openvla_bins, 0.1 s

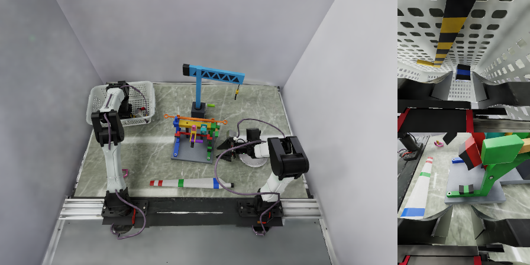R 102 100 1001, -97 3 23, 12 -80 58, 47. L -475 -83 1104, -35 50 79, 17 86 -47, 54. Camera 952, 2 -50 -86

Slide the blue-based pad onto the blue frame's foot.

128 127 128 129 128 128 142 128 128 128 128 128 128 160
